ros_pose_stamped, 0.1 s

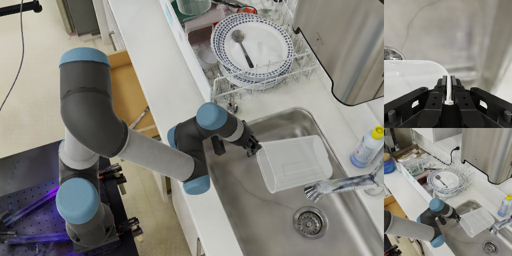R 578 27 58, 56 -8 -82, 14 99 0, 6. Camera 132 -587 1419, 17 47 -86, 94 -34 0
pose: {position: {x: 0.5782, y: 0.0274, z: 0.0579}, orientation: {x: 0.065, y: 0.953, z: -0.021, w: 0.295}}
gripper: {position: 0.0061}

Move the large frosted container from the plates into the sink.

pose: {position: {x: 0.5772, y: 0.0266, z: 0.0410}, orientation: {x: 0.065, y: 0.953, z: -0.021, w: 0.295}}
gripper: {position: 0.0002}
